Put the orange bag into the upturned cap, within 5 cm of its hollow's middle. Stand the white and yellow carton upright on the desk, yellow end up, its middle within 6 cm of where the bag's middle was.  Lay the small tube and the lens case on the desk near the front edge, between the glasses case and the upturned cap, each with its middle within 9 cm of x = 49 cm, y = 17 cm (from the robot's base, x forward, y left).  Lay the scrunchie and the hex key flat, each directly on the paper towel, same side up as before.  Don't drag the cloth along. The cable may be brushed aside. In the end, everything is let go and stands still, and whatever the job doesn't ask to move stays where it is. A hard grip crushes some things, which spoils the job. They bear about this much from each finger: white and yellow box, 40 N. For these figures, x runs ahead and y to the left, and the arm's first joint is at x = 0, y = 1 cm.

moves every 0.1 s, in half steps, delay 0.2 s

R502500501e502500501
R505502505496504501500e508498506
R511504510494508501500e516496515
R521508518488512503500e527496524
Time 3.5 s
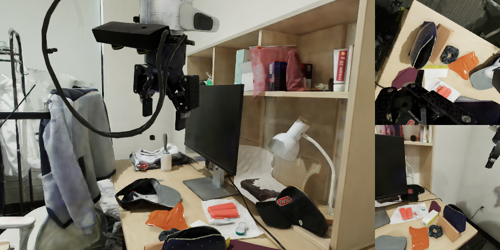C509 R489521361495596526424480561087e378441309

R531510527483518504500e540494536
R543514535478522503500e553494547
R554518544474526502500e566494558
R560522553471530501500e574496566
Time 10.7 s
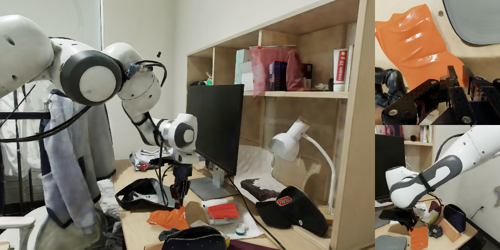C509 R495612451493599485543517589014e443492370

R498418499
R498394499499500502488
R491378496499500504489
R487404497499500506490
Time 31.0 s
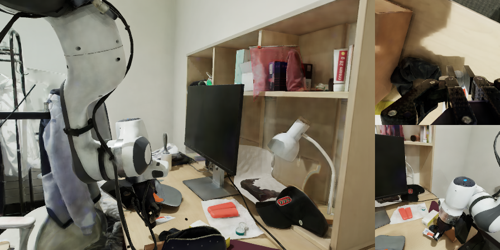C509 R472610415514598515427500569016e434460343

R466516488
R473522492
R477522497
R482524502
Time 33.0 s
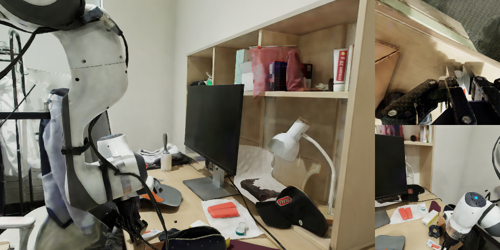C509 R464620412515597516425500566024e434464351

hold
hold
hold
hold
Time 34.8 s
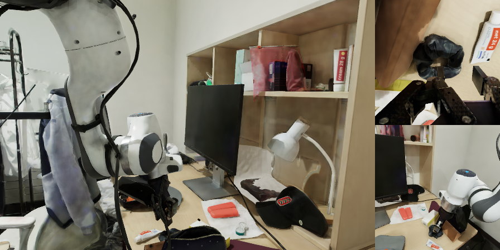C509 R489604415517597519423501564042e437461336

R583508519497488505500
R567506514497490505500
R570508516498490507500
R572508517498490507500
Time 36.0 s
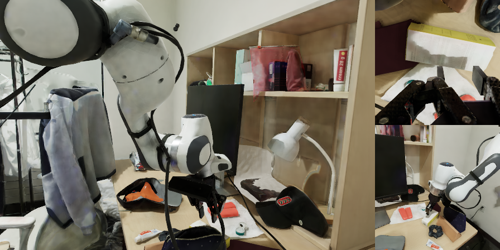C509 R524605421516597518418503558042e453479334

R580502526500488508500
R566502525500488508500
R558502525500490508500
R549504525500490508500
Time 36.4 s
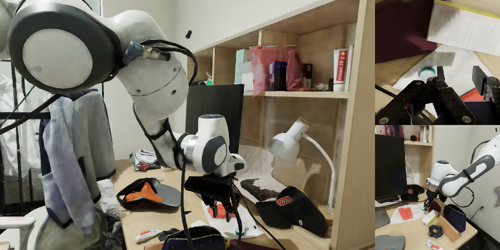C509 R535605423516597519417503556042e456485334

R544500526500490508500
R539498524499490506500
R523498519499490506500
R516498517500490508500
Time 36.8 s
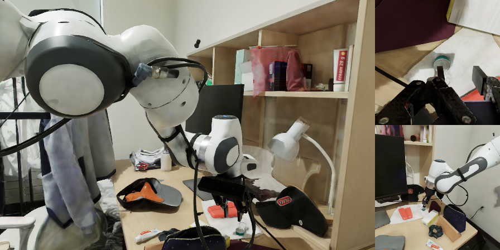C509 R544606425515597519416503554042e459492336

R512496516500492508500
R514494513500492508500
R512494514500492508500
R507494513500492508500
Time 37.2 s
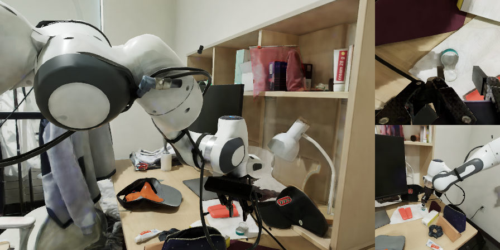C509 R548606426515597518415503553042e460496338

R505494513502492508500
R506494515502492508500
R503494514502492508500
R498494511500492508500
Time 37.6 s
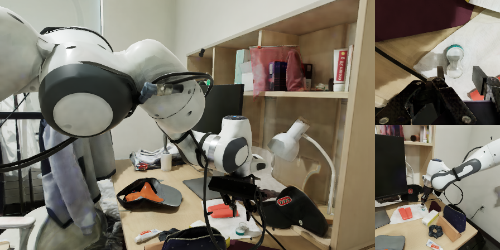C509 R550606426515597519415503553042e461499339

R494494510500492508500
R492494510500492508500
R490492509500492508500
R490492509502492508500
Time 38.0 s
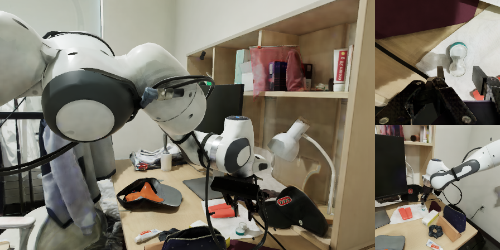C509 R552606427515597518415503553042e461500340

R492492508501494506500
R495496503
hold
hold
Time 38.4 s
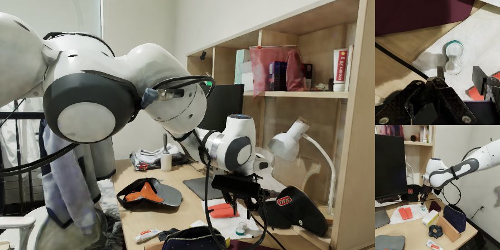C509 R551605428511597519414500551042e461500340

hold
hold
hold
hold
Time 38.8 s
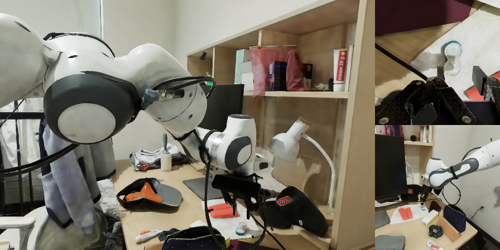C509 R550606428511598519413500550042e461501340

hold
R503520505
R509544510
R510568516
R513584519
R514576515
R517562512
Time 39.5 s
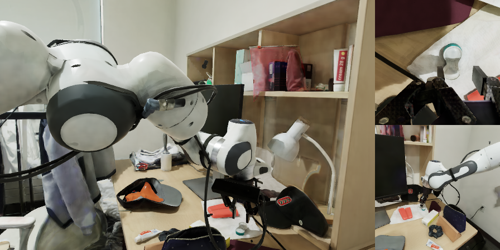C509 R550612429509598520414498550042e462505341

R521534509498498492500
R520514505500498492500
R519504504498500492500
R517500502498500492500
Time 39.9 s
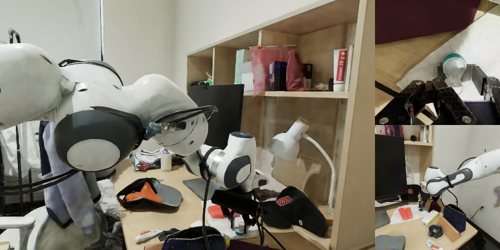C509 R550620430507598520413496550042e462512344

R515500501498500492500
R513502501498500492500
R510502500498500492473
R508502500499500494473
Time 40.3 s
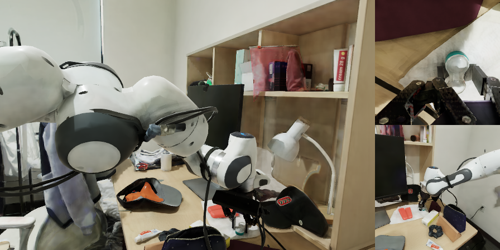C509 R551620431509598520413498550042e462512345

R504500499499500496476
R502500500500502498486
R500484498500502500490
R495466495500502500490
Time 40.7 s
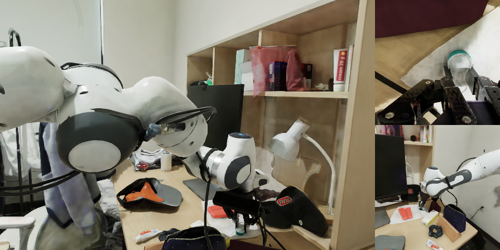C509 R552620431511598519413500549025e462512345

R490434492500502500490
R483404490
R478416487
R471440484498502507490
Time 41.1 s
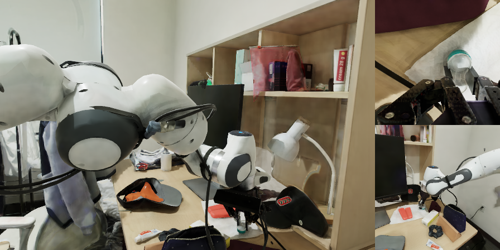C509 R554615432513597520413502549025e462510345

R466470479498502509490
R465488482498502509490
R465494484498500509490
R470492487498500509490
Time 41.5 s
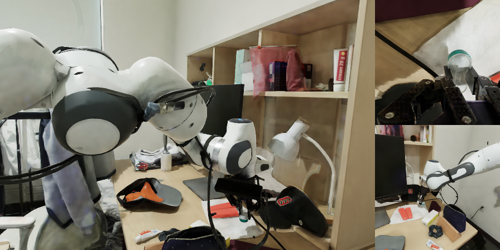C509 R554609431515597520413503550025e461505343

R473488490498500507490
R477490491498500507490
R483496496
R489500498
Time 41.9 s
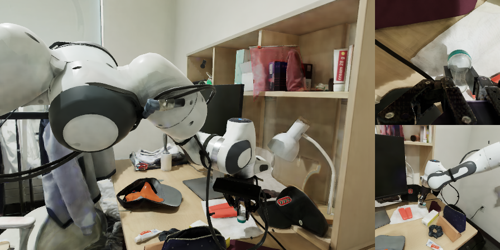C509 R552608430512597519413501550025e461503342

R496504501
R500504502
R505504503
R507502502
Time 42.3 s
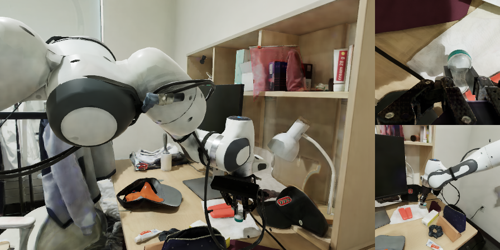C509 R550607429511598519413500550025e461502341

R507502502
R507502502
R507502502
R507502502
R507502502
R505502503
R505504503
R503504503
R503504503
R501504504
R501504504
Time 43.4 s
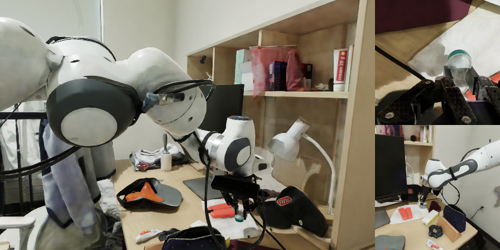C509 R550607429511598519413500550025e461502341

R501502504
hold
hold
hold
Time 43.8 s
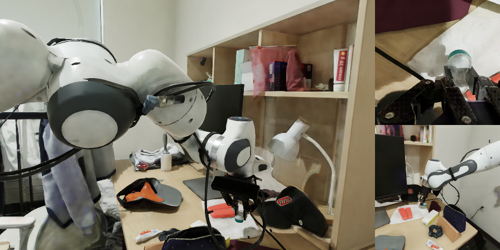C509 R550608430511598519413500550025e461503342

R479486499500500500490
R458472498500502500490
R428466499500504500490
R404462497500508498490
R389462492500510498490
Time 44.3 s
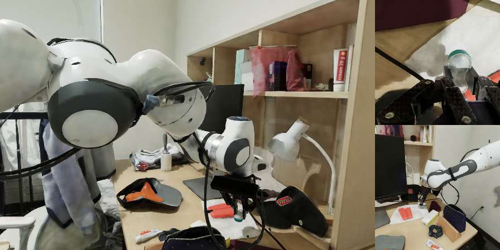C509 R548607431510598519413499550025e461500342

R407470482500510498490
R405476474499510496490
R402482470499510496490
R390486471499510496490
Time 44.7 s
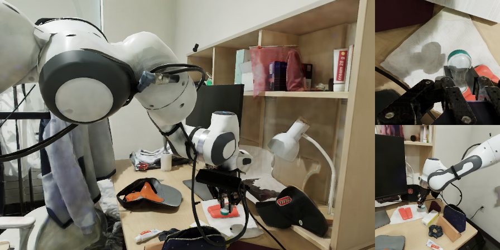C509 R536603434510598520415498552025e458492340

R408486471499508496490
R404486470497508497490
R402488470499510494490
R392490473499510494490
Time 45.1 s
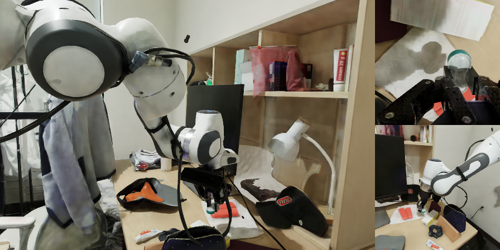C509 R524603434510598519416498554025e455484339

R410490470499508494490
R408490471499508494490
R407492471499510494490
R395494474499510494490
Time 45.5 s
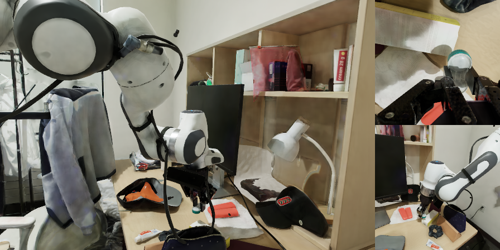C509 R512603434510598519417497556025e451478339

R411492474499510494490
R409492475499510494490
R406494476499510494490
R395496476499510494490
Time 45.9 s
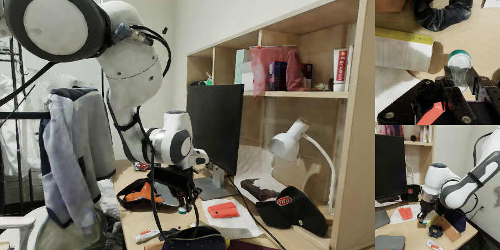C509 R500604435511598518419498559025e448473341

R414496476499508494490
R409496475499508494490
R407496475501510496490
R397500474501510496490
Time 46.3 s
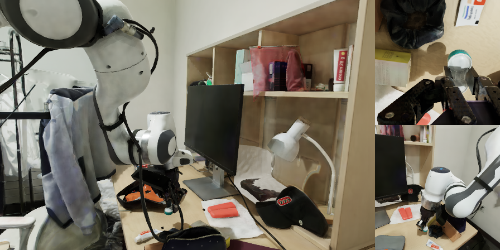C509 R489605435512598517421499561025e443469344

R413498474501508496490
R411504474501508496490
R409510475501510496490
R404516476501510498490
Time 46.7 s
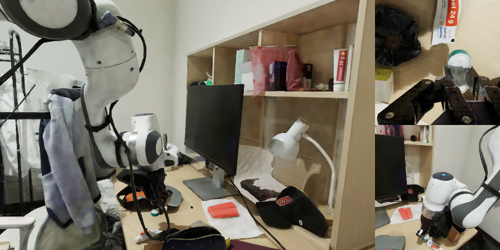C509 R477607435513598516422500563025e439467347

R420510476501510498490
R439518478504508499490
R459522477504506499490
R467528475
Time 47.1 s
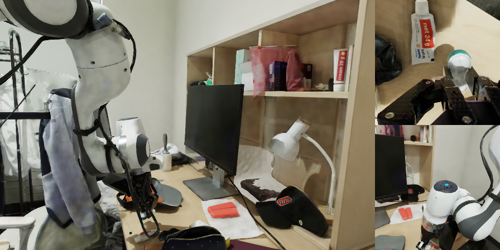C509 R467611435514598515424501565025e436466352

R468526479
R469528483
R470528487505502503490
R473528490505502503490
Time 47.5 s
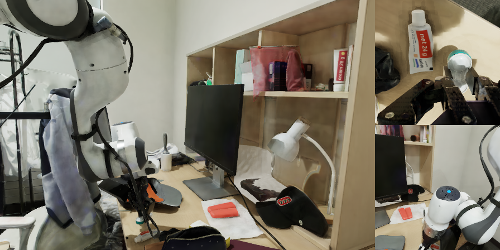C509 R466615434516598515425502566024e435466354

R475526492505502503490
R478524495505502505490
R479524497505502505490
R481520496505502505490
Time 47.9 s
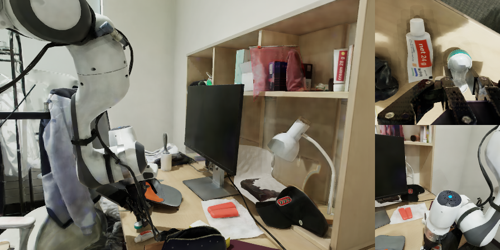C509 R465618433516598514425503566024e435468356

R481514496505504503490
R479508497505504503490
R479506497505502503490
R479504497505502505490
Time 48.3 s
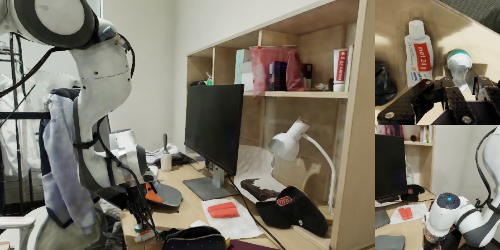C509 R466620433516598514425503566024e436469357

R478504495505502505490
R482504492505502505490
R483502490503502503514
R489500490502502501514
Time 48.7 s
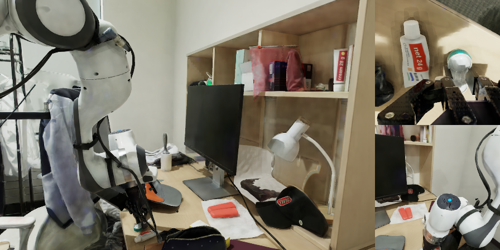C509 R464620434516597516425501566024e436470358

R491500490500500502514
R494498493
R500494498
R501494498
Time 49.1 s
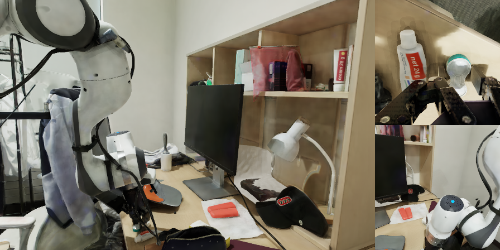C509 R463621433514597517426500567038e436470357

R501494498
R501494498
R501494498
R500494500
R500494500
R500496502
hold
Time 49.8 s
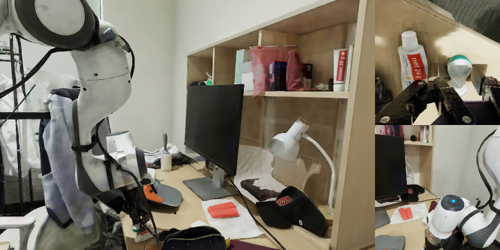C509 R463620432515597517426499567038e436469357

hold
hold
hold
hold
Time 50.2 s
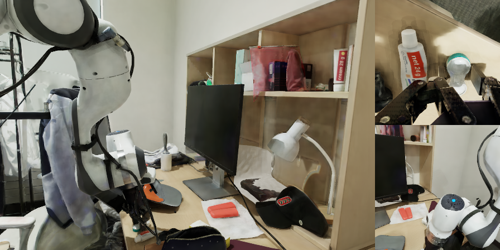C509 R463620432515597517425499566038e436469357

hold
R497480495
R492456492
R500426482498504499507
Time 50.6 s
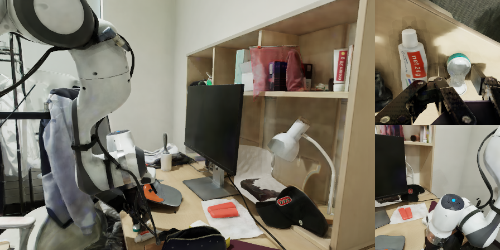C509 R463620433514597517425499566038e436468356

R507404471497506497507
R538418462495518497505
R563442454495530497500
R556470462495528497500
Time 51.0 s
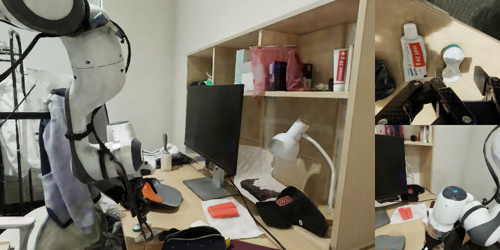C509 R464609432514597518428498569046e433463351

R564488468498530499500
R566498474498532500500
R569500479498534500500
R573498486498532500500
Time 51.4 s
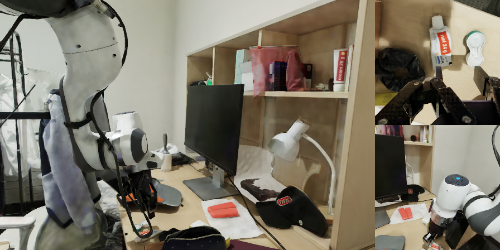C509 R473605425516598514438499578046e431459346

R566500492500530500500
R557502498500526500500
R548506501500522500500
R540508505500520500500
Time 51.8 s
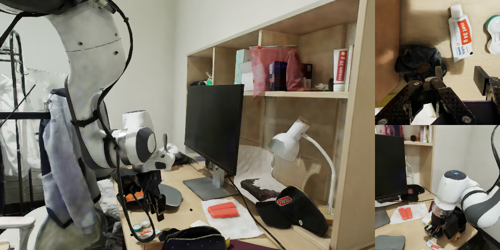C509 R481604421518598511448500586046e432459345

R536510506500518500500
R535512508500518500500
R533514508500516500500
R533514508500516500500
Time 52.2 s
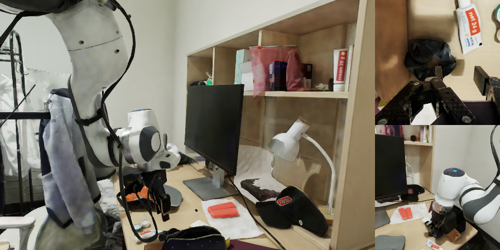C509 R485603420519598510454500589046e432459344

R532514506500516500500
R529514507500514500500
R523514511500510500500
R517514512500508500500
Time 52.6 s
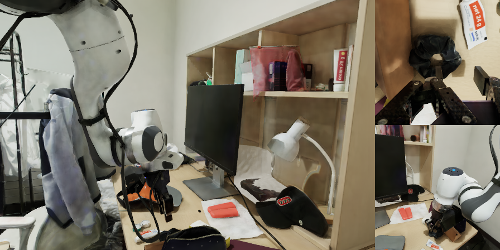C509 R487603419519598509457500590046e433460344

R515514513500508500500
R515514513500508500500
R515512513500508500500
R513512511
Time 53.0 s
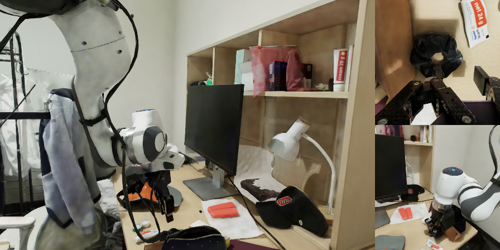C509 R488603419519598509458500591046e434460344

R509510510
R504506507
hold
hold
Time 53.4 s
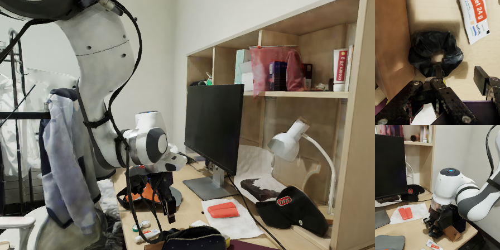C509 R490605421518598508461499592046e435462345

R501496496
R501496496
R501496496
R499496496
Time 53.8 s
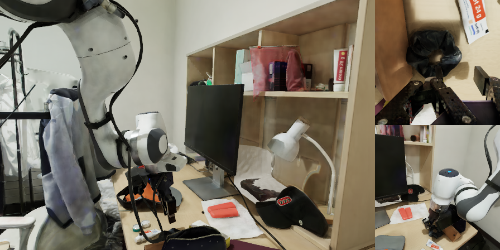C509 R490605421519598508461500592046e435462346

R499496496
R499496496
R499496496
R499496496
R502520501
R507542504
R510568508
R510588516
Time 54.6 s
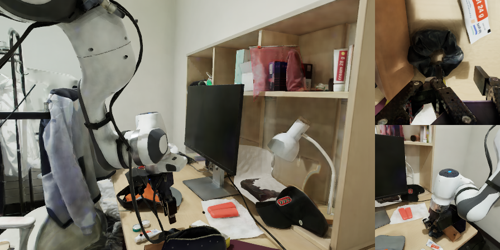C509 R490606420520598507461501592046e436464346

R510584522
R508574523505498505500
R506550523507498502500
R506530523507500502500
